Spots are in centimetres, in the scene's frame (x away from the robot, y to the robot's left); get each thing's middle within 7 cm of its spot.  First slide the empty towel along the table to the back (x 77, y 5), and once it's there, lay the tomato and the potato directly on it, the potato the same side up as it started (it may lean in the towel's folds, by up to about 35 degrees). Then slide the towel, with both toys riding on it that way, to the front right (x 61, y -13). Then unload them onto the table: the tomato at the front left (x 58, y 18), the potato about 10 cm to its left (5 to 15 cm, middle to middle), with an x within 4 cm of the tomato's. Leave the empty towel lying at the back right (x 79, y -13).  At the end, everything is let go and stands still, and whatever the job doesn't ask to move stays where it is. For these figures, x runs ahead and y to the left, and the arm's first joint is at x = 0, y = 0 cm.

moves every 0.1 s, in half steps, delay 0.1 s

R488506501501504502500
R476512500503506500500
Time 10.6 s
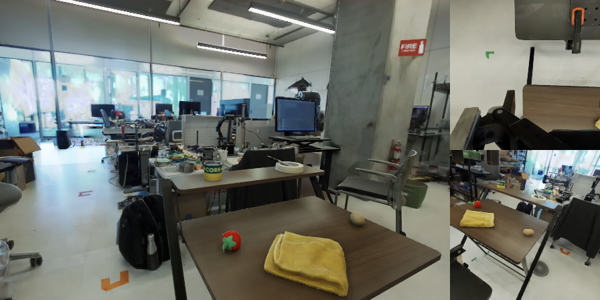C510 R648509349511599502411511456089e651399238

R439530504508516501500
R404546507512522503500
R365568511519532506500
R339584509521540509500
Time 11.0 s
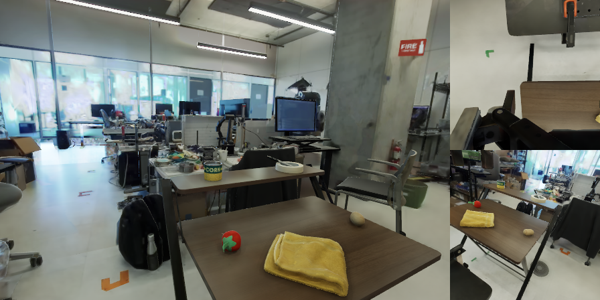C510 R640513350511599505408512462089e649399239

R328594510524546510500
R325600510524550510500
R326602512524552510500
R336600515526552509500
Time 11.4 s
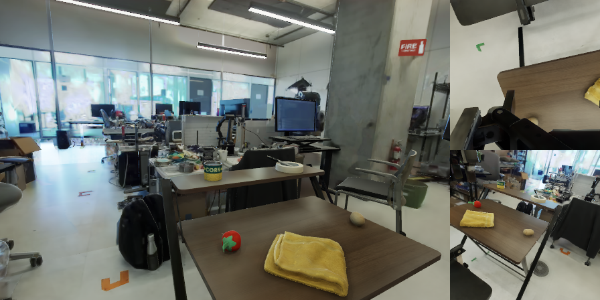C510 R615525350510598514402512485089e644399247

R383574515519538506500
R394568520517536507500
R395562526519536509500
R394560527517532507500
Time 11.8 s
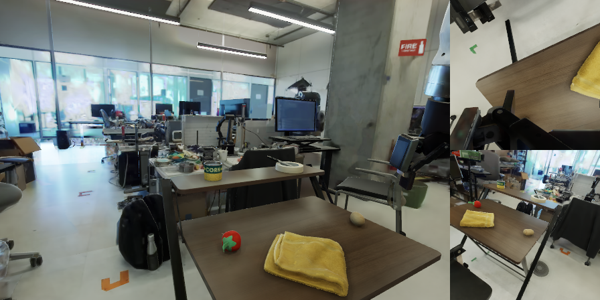C510 R595538350511597524401509509089e636401261

R390564522515526507500
R374578524512524506500
R357590527512522506500
R341606528511524505500
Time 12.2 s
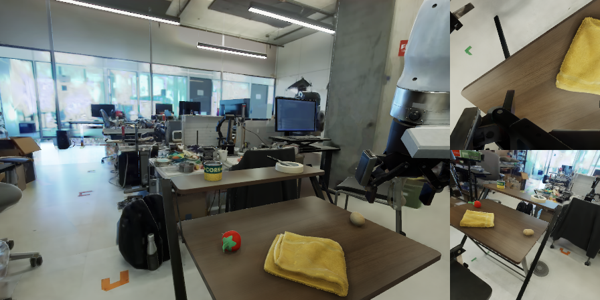C510 R581546350512595528402506520089e630405271

R333620528512524503500
R348620532513524501500
R364616536513524501500
R401592537512520499500
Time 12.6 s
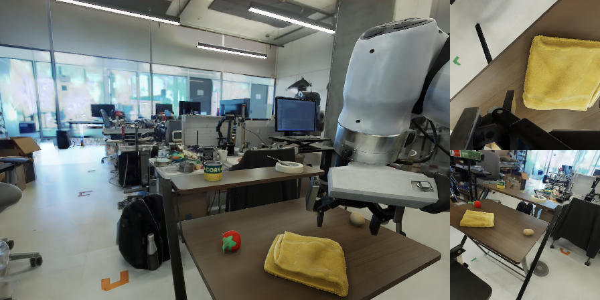C510 R558561350511594531405501531089e617415284

R429568539512516499500
R462538537510510497500
R482514533508506497500
R494500529508504497500
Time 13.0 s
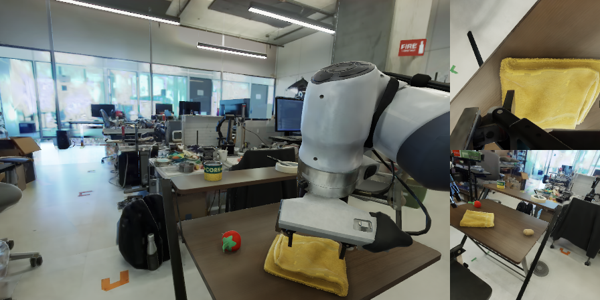C510 R547572351513594532407500537089e607425291

R499494523506502498500
R501494519506502498500
R500496514505502497500
R501496512
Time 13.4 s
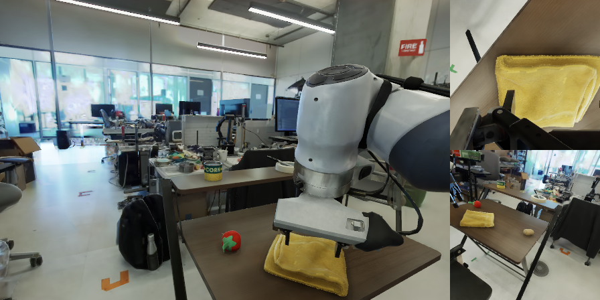C510 R547572353513593533408500538089e606426291

R499498508
hold
hold
hold
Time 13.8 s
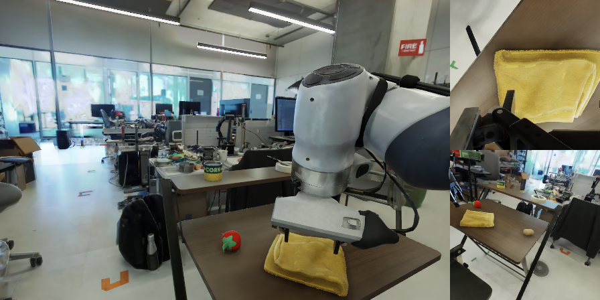C510 R546571355515593535408500539089e606426291

hold
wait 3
R501508492493500505500
R503520483487500507500
R506544467471502514500
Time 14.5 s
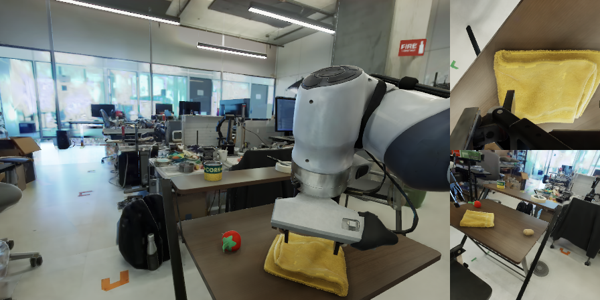C510 R547572355515593534408501539089e606427292

R507568451454502521500
R504570450452502522500
R504564460459500522500
R497568468474498519500
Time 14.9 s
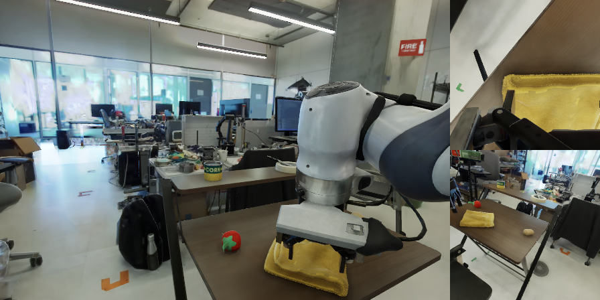C510 R549580350511598519409503541089e608431297

R490574473483498514500
R484568477490498510500
R482560486493498507500
R483540510497498507500
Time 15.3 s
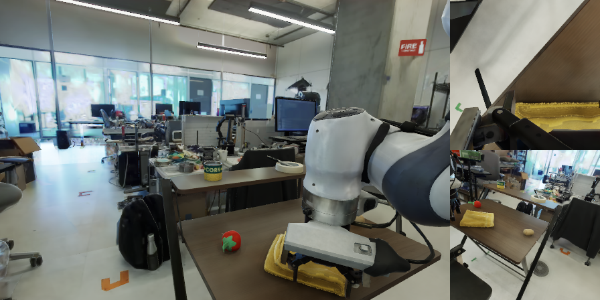C510 R550590346507599511409502541089e609437303

R483524524499498506500
R484512543500500507500
R485506555500500507500
R487506571499506506500
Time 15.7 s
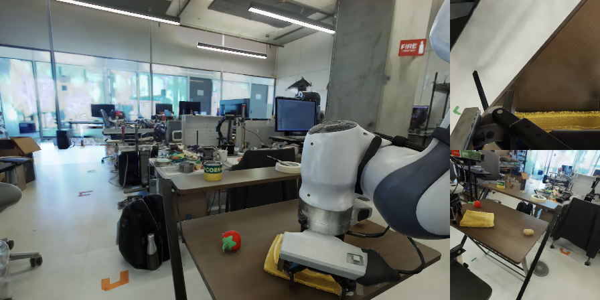C510 R549595350507599511409502542089e607442305

R489508581496512505500
R491510590495516503500
R492508595495520503500
R490508596495520503500
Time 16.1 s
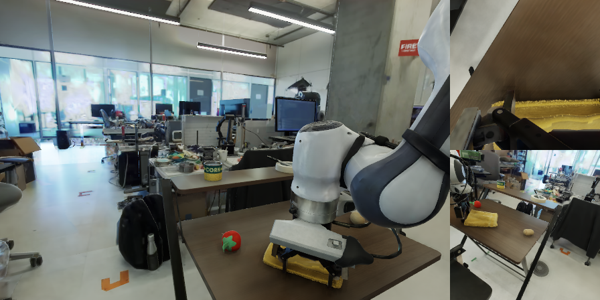C510 R548595360507599512412501547089e608445308

R487506595493522505500
R486506594493522505500
R484506595495522506500
R483506593495520506500
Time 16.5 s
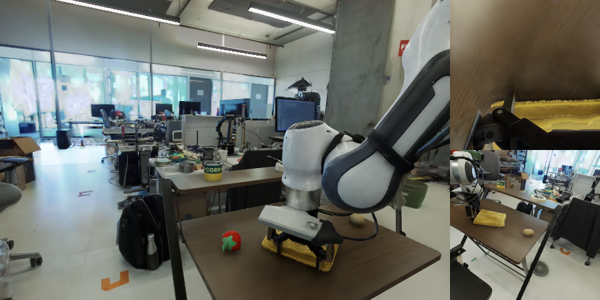C510 R548595375509599511418501557089e608452311

R485506592495520506500
R486502577493516505500
R486496559495512506500
R487494537493508507500
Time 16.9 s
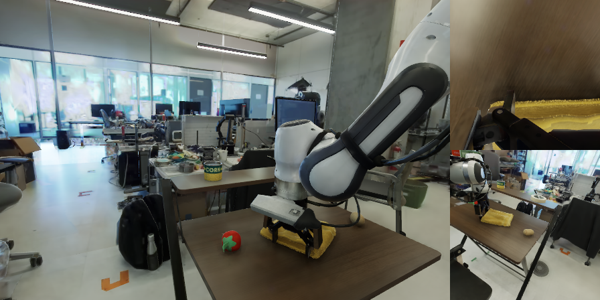C510 R548595388510599511425500566089e607459313

R488492518493504507500
R490478503492500506500
R490464493492500506500
R479434478492498506500
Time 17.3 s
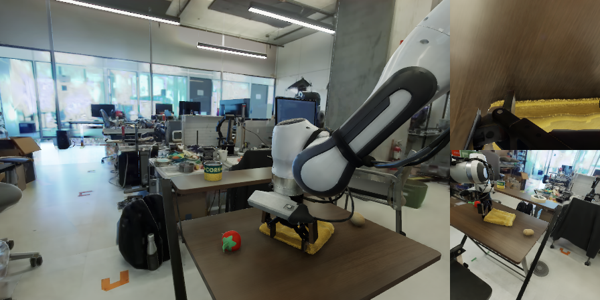C510 R547594391510599511426500568089e607461314

R468404466492498506500
R466402463493494505500
R469412461492492503500
R469432461492470503500
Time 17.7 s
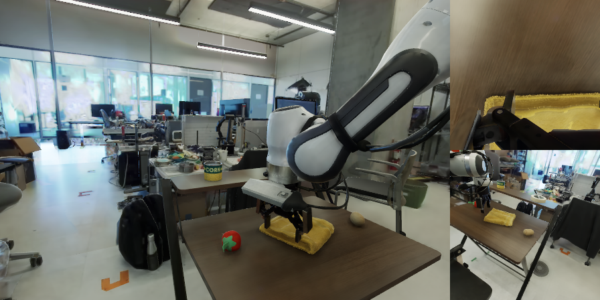C510 R542586390508599512426498567089e607457312

R465448461492450503500
R448460466493428505494
R433464472496412505494
R414470480497402507493
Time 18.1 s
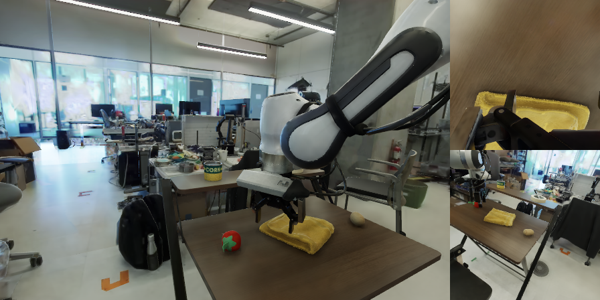C510 R534580386505599512412499548085e606453310

R400476491500396507500
R392484501500398510495
R390496508500400510500
R412506511499416508500
